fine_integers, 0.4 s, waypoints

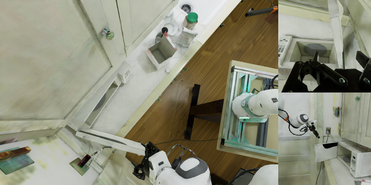R 579 361 348, 51 -16 -85, 28 96 -1, 84. Camera 612 209 1201, 3 -14 -99, -98 -21 1
57947,36099,34803,3672,25598,-1219,8380

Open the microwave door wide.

57910,36026,34848,3728,25528,-1141,8380
